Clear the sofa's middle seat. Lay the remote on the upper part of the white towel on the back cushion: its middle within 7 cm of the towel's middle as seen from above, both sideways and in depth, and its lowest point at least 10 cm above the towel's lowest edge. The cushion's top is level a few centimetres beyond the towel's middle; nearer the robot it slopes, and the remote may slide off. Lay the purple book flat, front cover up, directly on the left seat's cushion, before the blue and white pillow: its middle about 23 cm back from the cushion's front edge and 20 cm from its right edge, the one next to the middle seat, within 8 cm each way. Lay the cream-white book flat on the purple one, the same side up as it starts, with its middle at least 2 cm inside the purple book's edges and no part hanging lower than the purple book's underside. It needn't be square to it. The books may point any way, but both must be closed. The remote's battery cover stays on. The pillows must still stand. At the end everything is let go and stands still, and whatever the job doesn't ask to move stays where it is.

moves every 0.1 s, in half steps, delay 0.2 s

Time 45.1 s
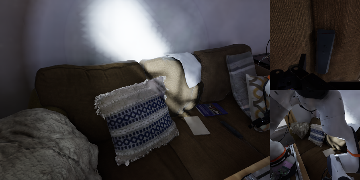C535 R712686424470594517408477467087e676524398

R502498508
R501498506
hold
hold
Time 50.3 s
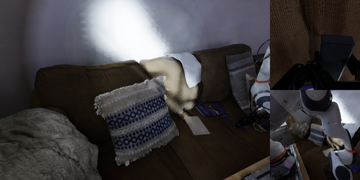C535 R700695436470593521408478469046e671531399

R411330574507500494490
R411330570507500494490
R414334567507500496490
R414338569507500496490
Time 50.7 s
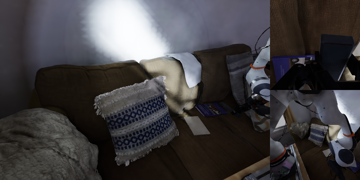C535 R689674449473593525407481468046e665516393

R417344571507500496490
R416348575507500496490
R415352579507500496490
R411358584507502494490
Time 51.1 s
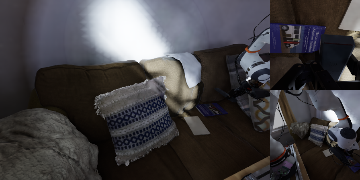C535 R677650462475592528407485466046e661501382

R408364589507502494490
R405372600507502494490
R400378609509502494490
R399390621509500494490
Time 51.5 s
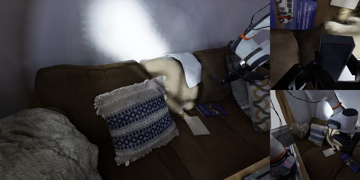C535 R664628474477592532407488465046e657493372

R394402629507500496490
R388426638507500496490
R384448649505500495490
R380480660505498493490
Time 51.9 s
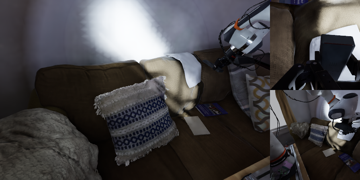C535 R649609490479590537407492465046e653491369

R376506669504498491490
R373528674504498489490
R372542676504496489490
R386566659502496491490
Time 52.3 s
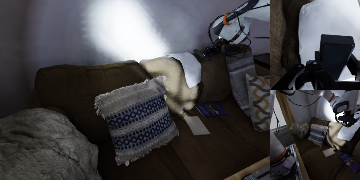C535 R634599510480589542406495466046e648499375

R403588641500496492490
R429600607499496494490
R445602579499496494490
R454594553497494496490
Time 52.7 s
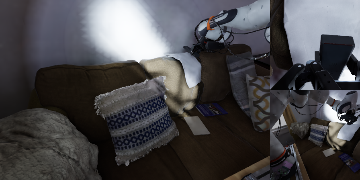C535 R621602530483588544406498466046e643518386

R456582536498494498490
R459560521496494501490
R461546510496494501490
R464536502496494501490
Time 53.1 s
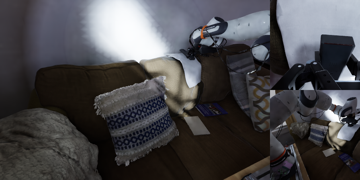C535 R619612538485588545406501467046e644534393

R467532497494494501490
R468532492494494501524
R470534492494494499524
R472528496496494499524
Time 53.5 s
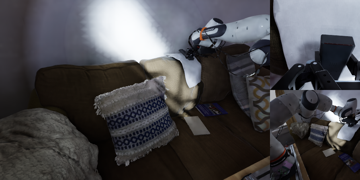C535 R618613539484588545406501467046e645538394

R475516499498496500518
R484506501500498500508
R490498502
R496496499
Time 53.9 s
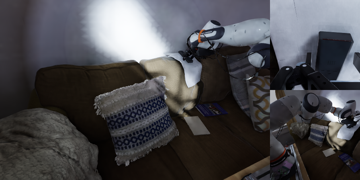C535 R615617539484589543406500465070e645541395

hold
R504498497
R504498497
R504498497
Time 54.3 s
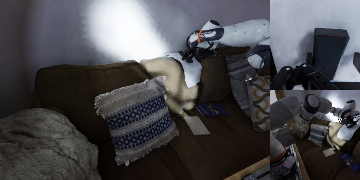C535 R614617539484589543407500464069e645542395

R504498497
hold
hold
hold
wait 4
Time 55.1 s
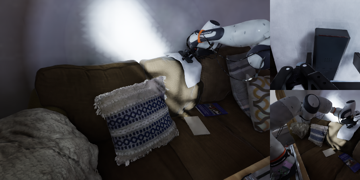C535 R614617539484589543407500464069e645542395

hold
hold
hold
hold
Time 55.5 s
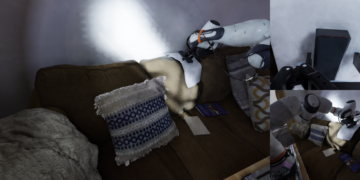C535 R615617539484589543406500465069e645542395

hold
hold
R505474487
R511448475
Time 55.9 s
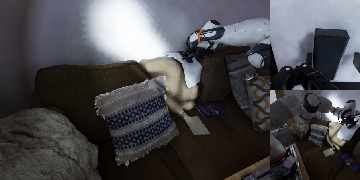C535 R614617538484589543406500465069e645540395

R528428447501504506507
R545418421500510510507
R574444386498522521508
R595474359496532531500
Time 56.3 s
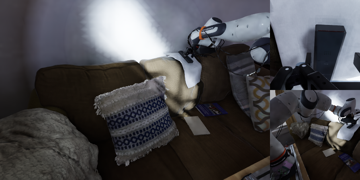C535 R616611536484588544406500467074e643532392

R616514332494540540505
R639556307488546541500
R652592298484548540500
R651602303484548540500
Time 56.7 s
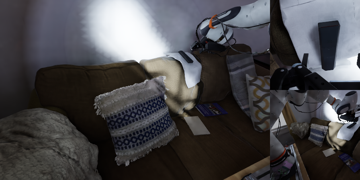C535 R625599526477582552403485480081e645511383

R630582340491546537500
R606552382499542535500
R593544417503542534500
R589550438505542534500
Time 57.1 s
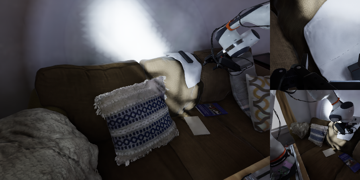C535 R644616499473582551406465506082e655498377

R595574447506548538500
R596594453505550542500
R598614461507552543505
R606630469507556543505
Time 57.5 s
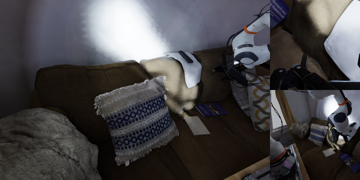C535 R655627483471578556417450526082e662495377

R608646479507556542500
R607654486507556542500
R605658492506556540500
R604662499508556537500
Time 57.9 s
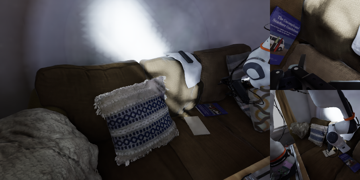C535 R666646472469571563440434545087e667501383

R597648506507552533500
R588636512507548531500
R572606524505538523500
R562582534506532519500
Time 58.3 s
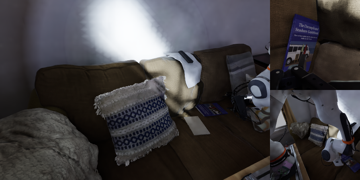C535 R677668464472566569465425557087e672514393

R550552543506524511500
R541528547508518507500
R536514546507514505500e527530511
R534508544509512502500e524524509
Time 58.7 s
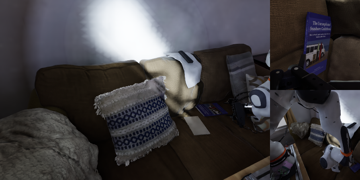C535 R681679462474564572478424560087e675524397

R535508542509512502500
R539508539506512501500
R534510534506508501500
R522510526504506499500
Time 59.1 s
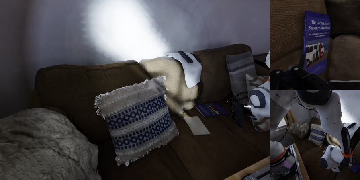C535 R682680464475563573480423560087e676525398

R509508514
R499504506
R494500501
R496496499
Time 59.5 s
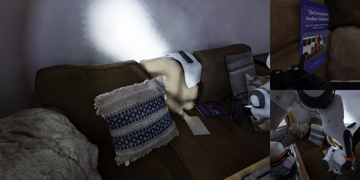C535 R686681468477562575483421559087e679528399

R497496496
R499496496
R499496496
R499496496
R499496496
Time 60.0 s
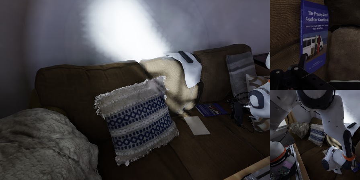C535 R686681468477561576483421559087e679528399

R501496496
R501496496
R503496495
R503496495
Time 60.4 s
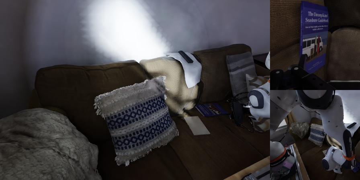C535 R685681468477561575482421559087e678528399

R504494497
R502494498
R500494500
R500496500
hold
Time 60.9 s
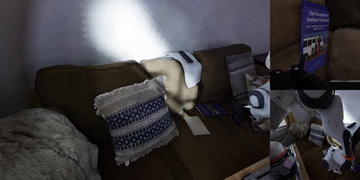C535 R686681467477562575482421559087e678528399

hold
hold
hold
R503528516500500500488
R508554529500500500488
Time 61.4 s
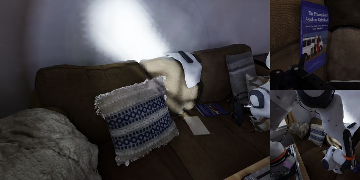C535 R686681467477562575482421559087e678528399

R509558531500500500490
R513582540500500500486
R516598546498500502486
R516598546498502502488e526606519
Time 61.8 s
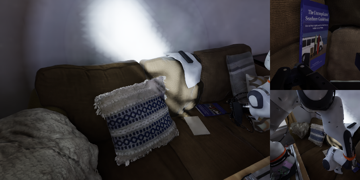C535 R686683470477561576481421558073e678530399

R517604550498502502488e530614516
R517608552499502504489
R510608547499502504489
R502610540
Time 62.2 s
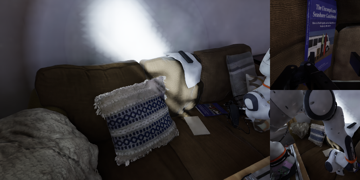C535 R688692475478562575480421559057e679541402

R496608529
R495604524e532614495
R494594522e535602491
R498584521
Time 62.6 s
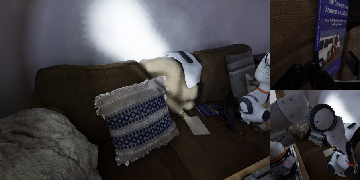C535 R689704479478562575480422559049e681553402

R498564529
R495548536
R488536539
R482534539e520556490
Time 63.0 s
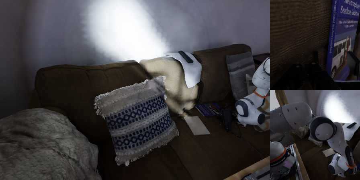C535 R689711482479562576482421559049e682561402

R479534535e520556490
R481534537
R487522523
R489508515
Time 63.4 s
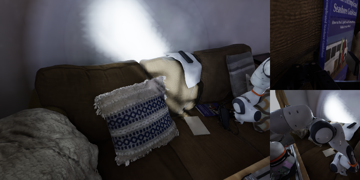C535 R687711489479562576481422559049e683564402

R491496506499498506485
R494484499499498506485
R494470499499498506460
R492458500501500506463
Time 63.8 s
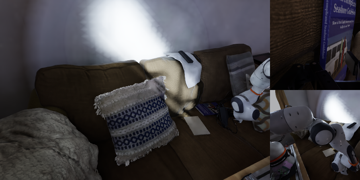C535 R687711491479562575480422559042e683565401

R487442499499500506465e529440502
R485432499499498506473e529430502
R484422501501498506478
R484420501499496504481
